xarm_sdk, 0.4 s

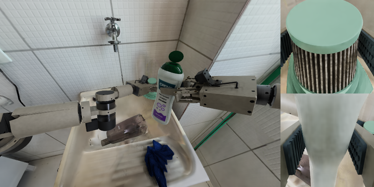R 612 -92 242, 59 70 -41, 76 -64 0, 34. L 801 -72 104, 70 -57 -42, -61 -79 5, 58. Base. Camera 377 -2 445, 71 0 -70, 0 -100 0
right.set_servo_cartesian([612.3, -92.4, 242.3, 180.0, -65.8, 49.9])
right.set_gripper_position(384)
left.set_servo_cartesian([801.3, -72.5, 104.3, 173.4, -65.1, -31.8])
left.set_gripper_position(652)
base.move(0.0, 0.0, 0.0)

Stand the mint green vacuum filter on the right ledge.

right.set_servo_cartesian([612.3, -92.4, 242.2, 179.9, -65.7, 49.9])
right.set_gripper_position(0)
left.set_servo_cartesian([800.9, -77.9, 104.4, 175.0, -65.8, -35.4])
left.set_gripper_position(182)
